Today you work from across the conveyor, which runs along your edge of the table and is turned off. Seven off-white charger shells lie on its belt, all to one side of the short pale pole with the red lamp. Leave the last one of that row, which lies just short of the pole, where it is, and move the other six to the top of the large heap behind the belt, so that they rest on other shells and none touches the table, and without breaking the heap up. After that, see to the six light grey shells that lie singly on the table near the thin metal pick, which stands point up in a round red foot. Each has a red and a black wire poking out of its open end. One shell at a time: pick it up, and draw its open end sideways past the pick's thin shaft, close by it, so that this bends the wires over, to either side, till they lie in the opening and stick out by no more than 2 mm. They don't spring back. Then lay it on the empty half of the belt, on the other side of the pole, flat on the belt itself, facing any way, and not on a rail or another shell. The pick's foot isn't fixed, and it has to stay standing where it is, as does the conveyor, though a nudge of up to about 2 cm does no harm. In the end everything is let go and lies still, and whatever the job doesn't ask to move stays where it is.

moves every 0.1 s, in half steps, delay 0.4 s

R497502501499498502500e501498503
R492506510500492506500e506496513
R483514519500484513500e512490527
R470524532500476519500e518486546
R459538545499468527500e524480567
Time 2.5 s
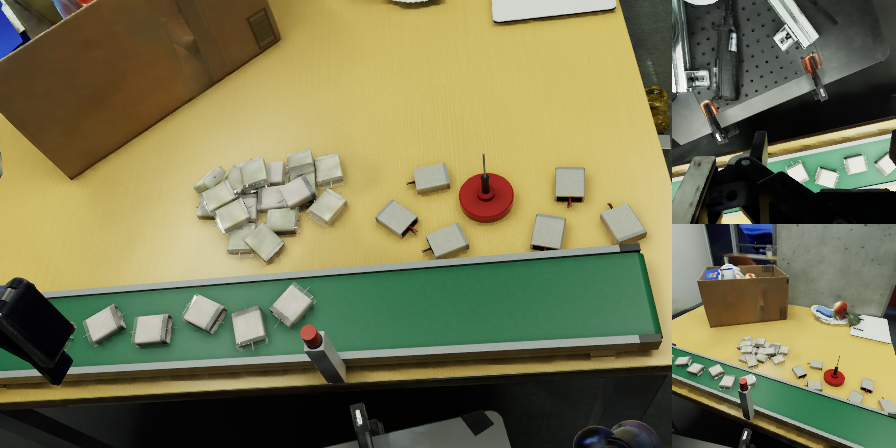C557 R412608292497598481403501523088e444525190

R449550557500460532500e525478589
R444564565500454536500e523478607
R439578572502450537500e516480622
R439592579503448535500e503484632
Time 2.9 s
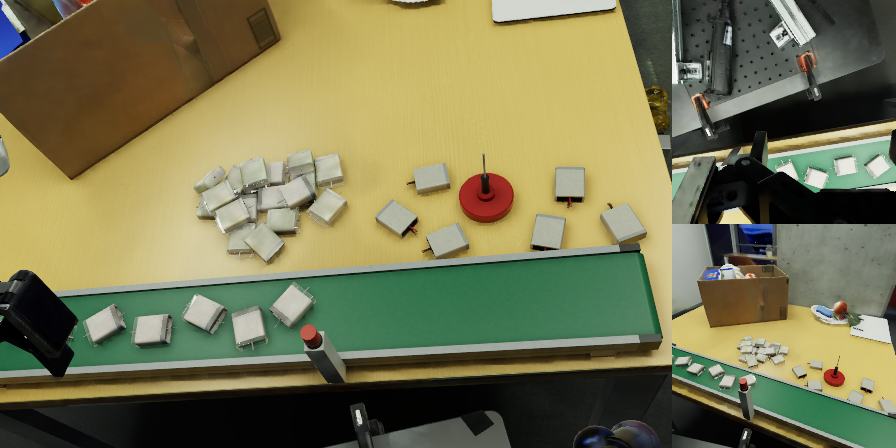C557 R409611295493598481401496513088e446523195

R442604582505448534500e489492642
R450618584509448529500e474498645
R460630586511448523500e459508645
R473640584516446516500e444516639
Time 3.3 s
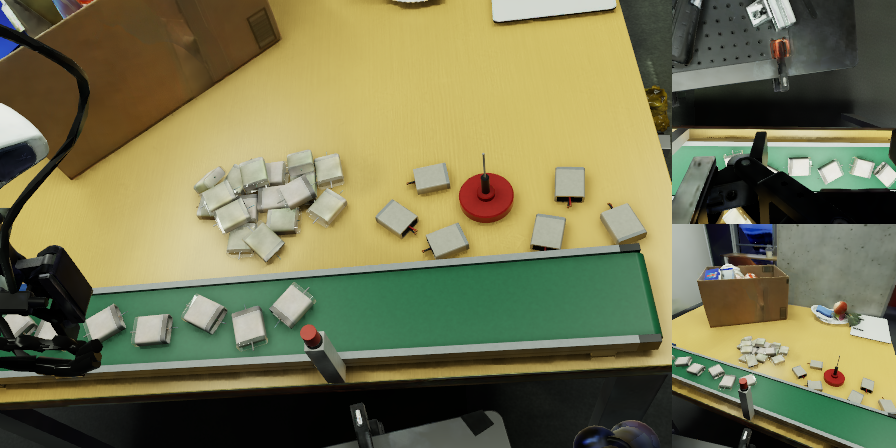C557 R402621303482596479403479489088e448521208

R488646585520446511500e431524633
R501646583522446503500e421532621
R516640582524448498500e413538607
R530630580526448492500e405542592
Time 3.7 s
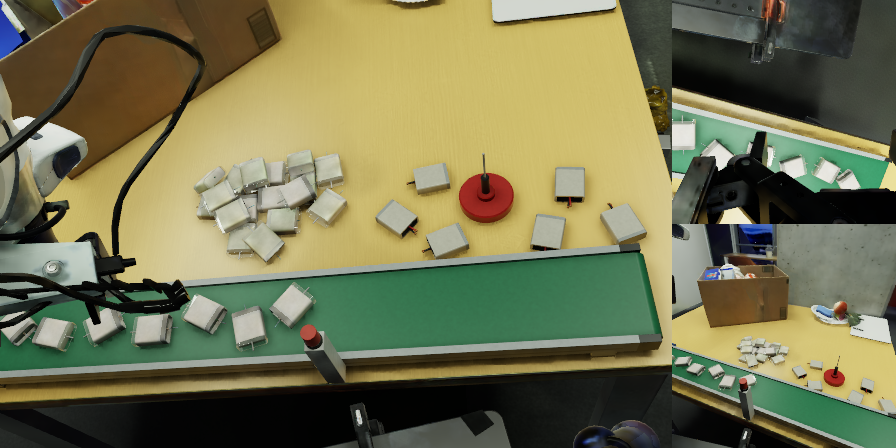C557 R396640314475595479412469464088e445521226

R541616579528448486500e401544574
R547598578527450482500e402546559
R551580574528454480500e406546546
R549562572526458479500e416542535
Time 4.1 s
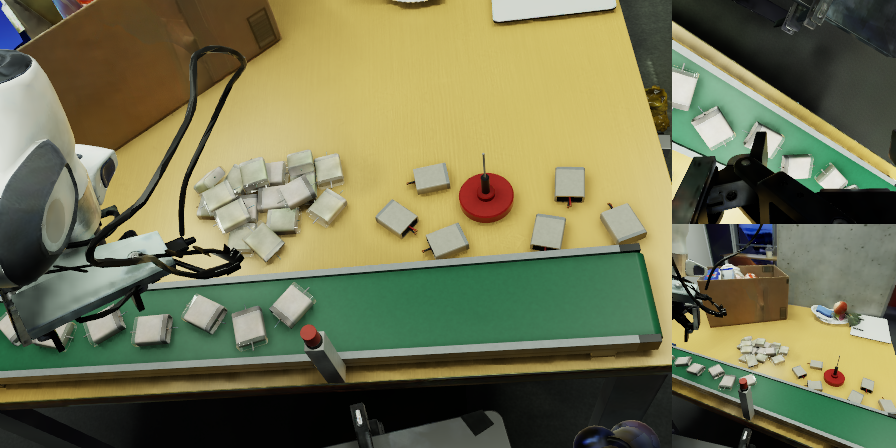C557 R398661323480597483425474439088e434525242

R544546564523462482500e428538524
R534530554518470485500e442530516
R526516543512478489500e458522511
R515506530508488494500e473514505
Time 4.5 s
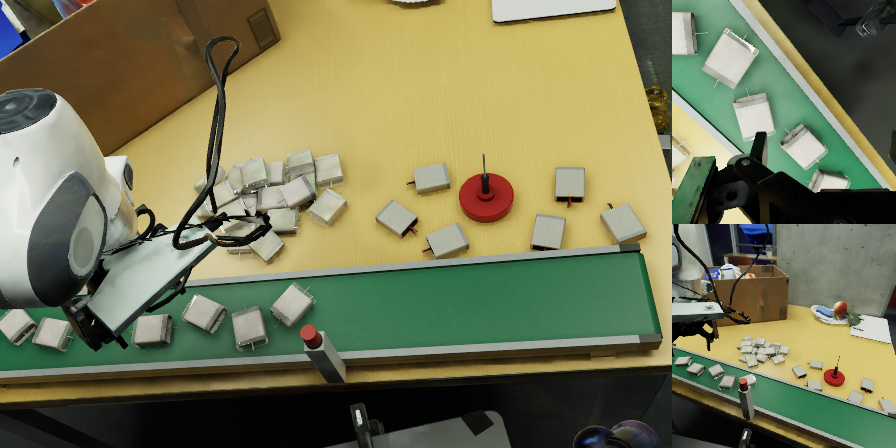C557 R405675332492599492440489421088e423531250

R507500522507492498500
R503498516506496500500
R502496513
R501496511
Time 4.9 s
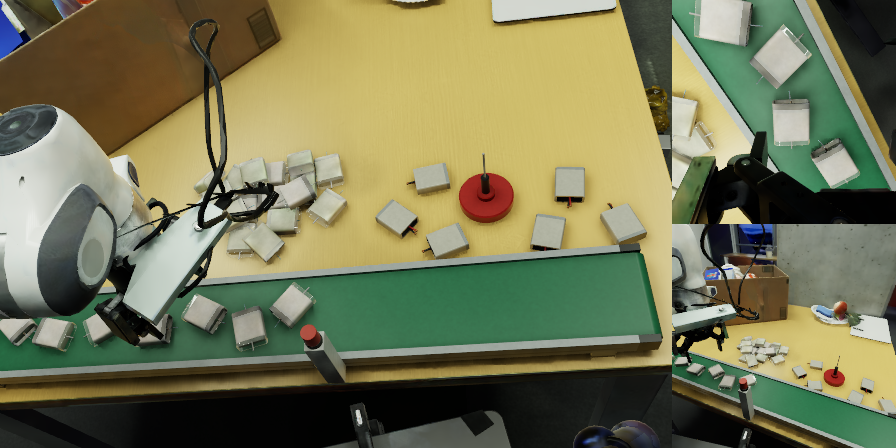C557 R410679337500600498450498414088e416534252

R501496509
R502498507
R501500504
hold
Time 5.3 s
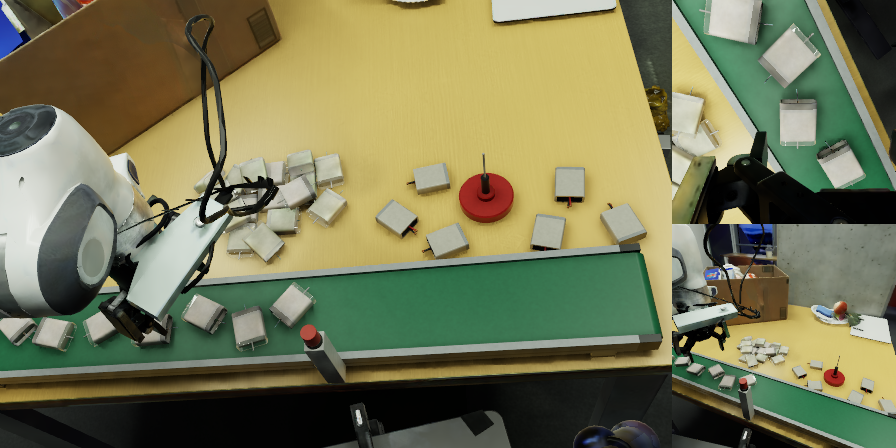C557 R410679338500600499450499413088e415535252

hold
hold
hold
hold
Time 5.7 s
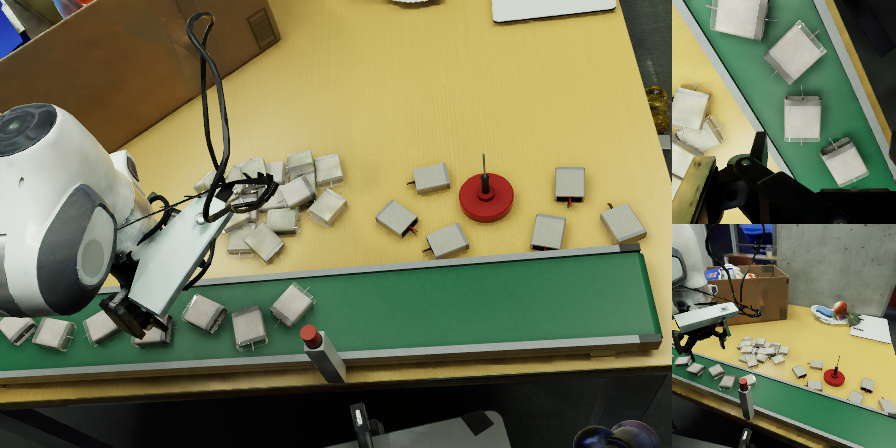C557 R410679339500600500451500413088e414535252

R495516509498500499476
R490534518498500499476
R481568531498502499479
R474596544498502499489
R483608537
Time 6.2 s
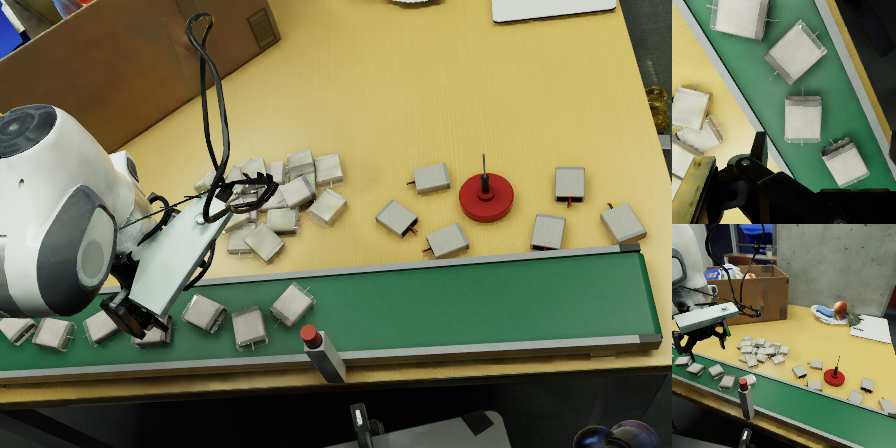C557 R410679339500600500451500413085e413536253

R494610523
R501590511
R499570504
R497546503
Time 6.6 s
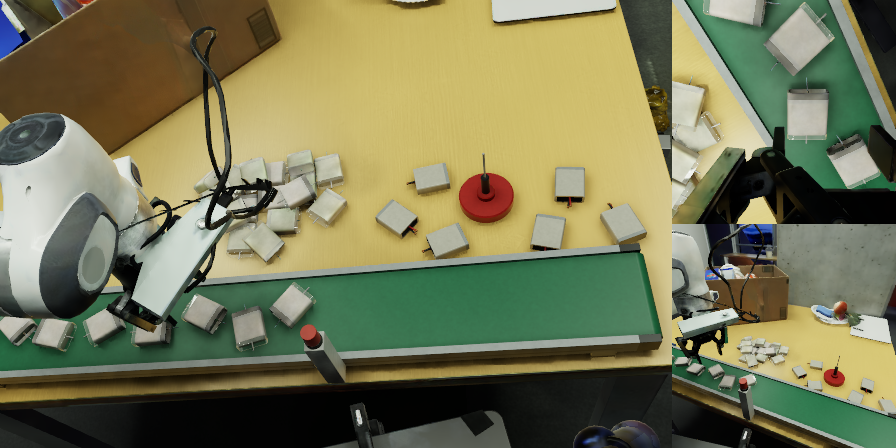C557 R407686342499600500450500413064e409540256

R492532504
R492518504
R492510504
R492506504
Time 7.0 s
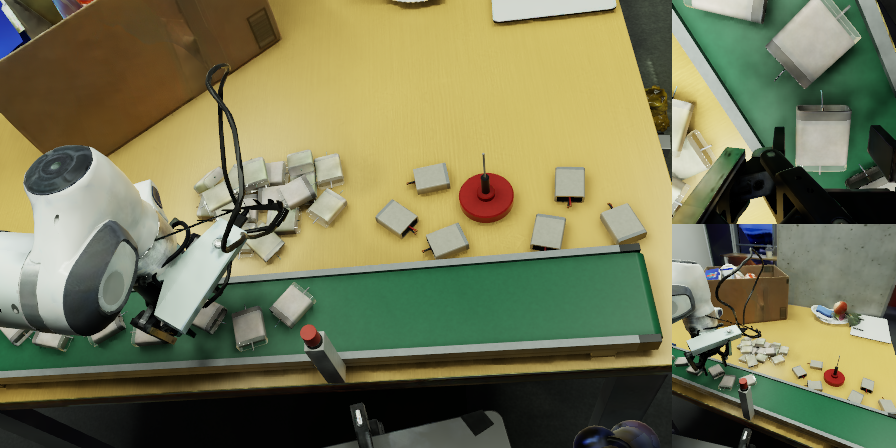C557 R408700343502600500450501413064e404549264

R492504504
R491504501
R493504502
hold
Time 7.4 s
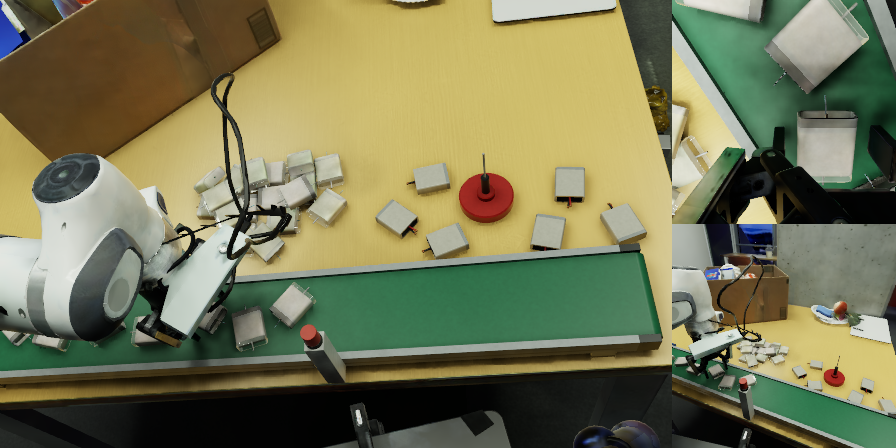C557 R408702343502600500451501413064e403551265

hold
hold
hold
hold
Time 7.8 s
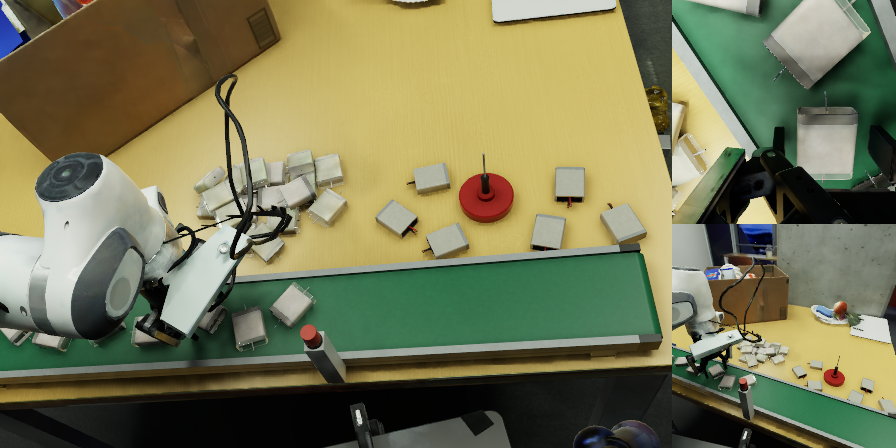C557 R407702343500600500450500413064e404551266

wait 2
R501498498500502500460
R501498498500502500460
R501498498500502500460
R501498498500502500460
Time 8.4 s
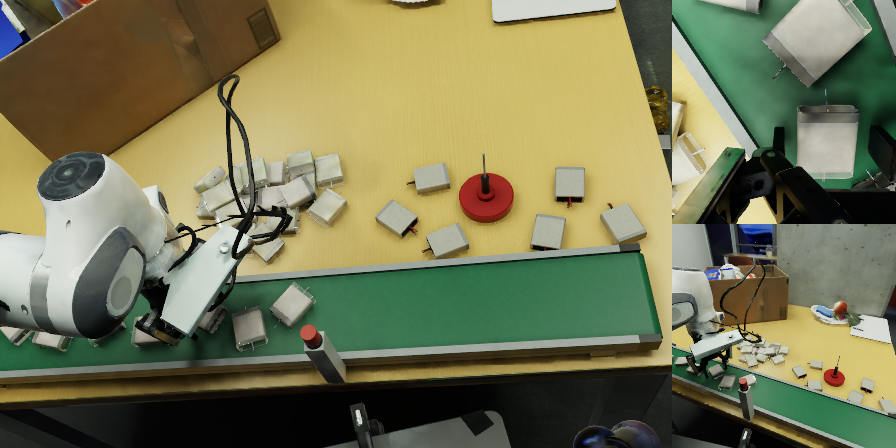C557 R407702343500600500450499413064e405551266

R501498498500502500460
R501498498500502500460
R501498498500502500460
R501498498500502500460
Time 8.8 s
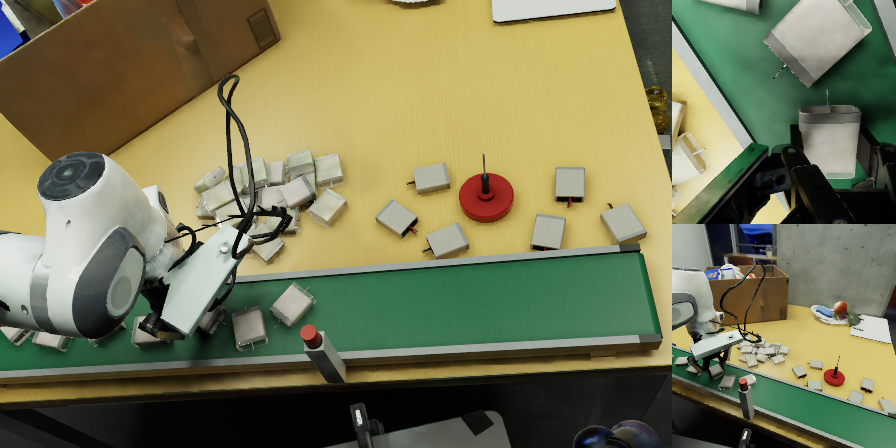C557 R407702343500600500450500413041e405551266

hold
hold
hold
hold
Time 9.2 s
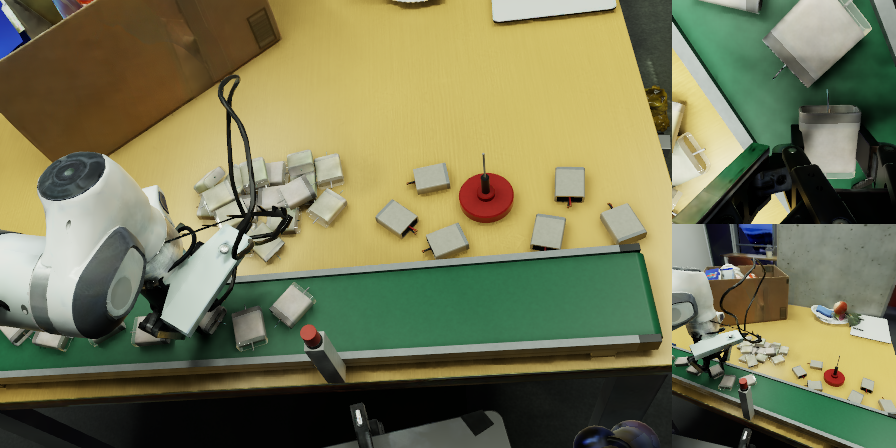C557 R407702343500600500450499414041e405551266

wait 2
R502472501
R504448501
R521428531500514500490
R537420553498526499490
R564438592496554501490
R582462625496576501490
R592486650496596499490
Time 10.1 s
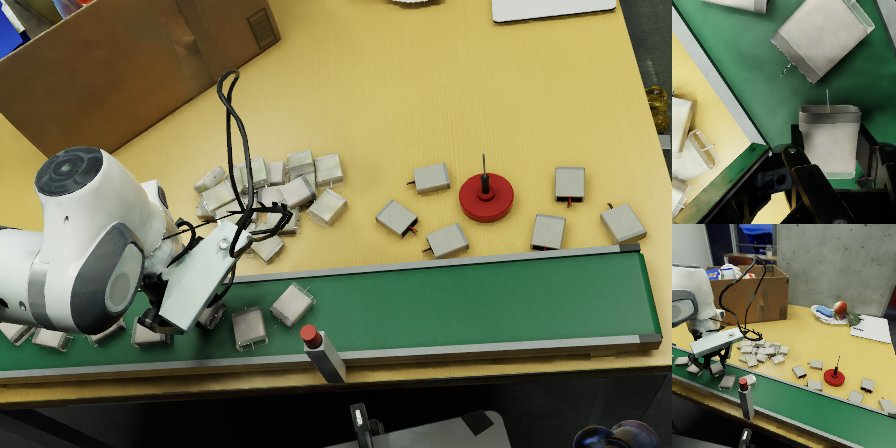C557 R408698346500600501447501415041e405550266

R597508666494606498490
R595528672495602496490
R590542675495596496490
R572566647495570496490
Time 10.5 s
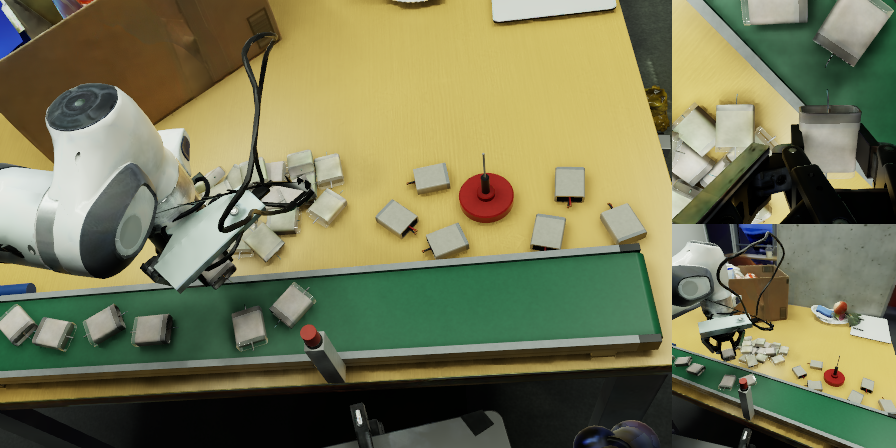C557 R418687360498600502421500438041e408550268

R554586620493546496490
R529594577493524496490
R507592547495510496490
R491572526
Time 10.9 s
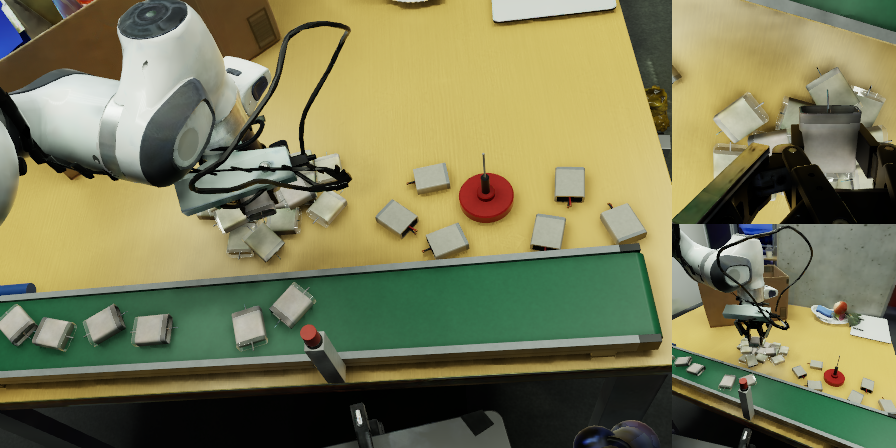C557 R433687383498600503401498485041e411562279

R485548514
R487530513
R490520509
R494518506
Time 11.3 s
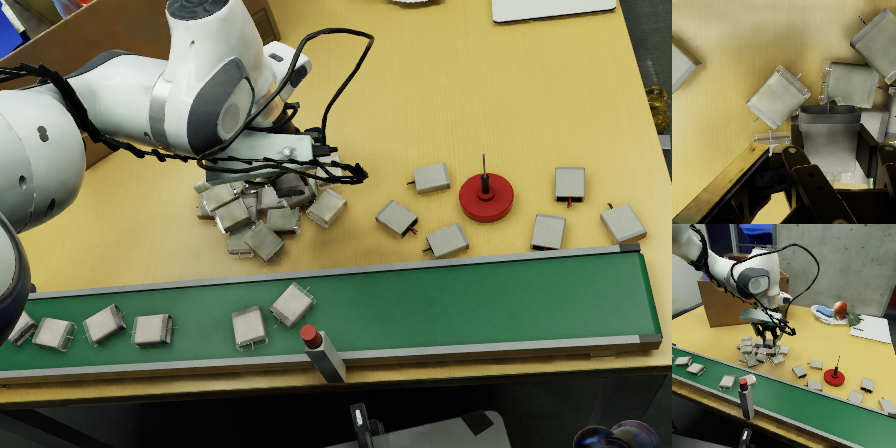C557 R439697391501600502400501496041e413574287

R494518504
R495518502
R497516501
R497510501
